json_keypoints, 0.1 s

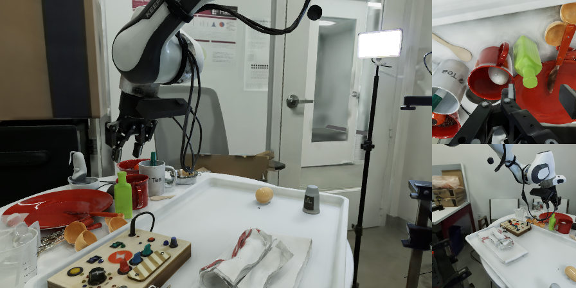R 826 -67 165, 32 -7 -94, 20 98 -1, 57. Camera 351 487 328, 38 -90 -18, -92 -39 1
{"arm": {"points": [787.3, -58.8, 278.8, 818.1, -104.8, 165.7, 833.3, -29.8, 165.3]}}

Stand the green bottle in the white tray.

{"arm": {"points": [792.6, -61.6, 278.1, 821.8, -105.8, 163.8, 835.1, -30.3, 163.7]}}
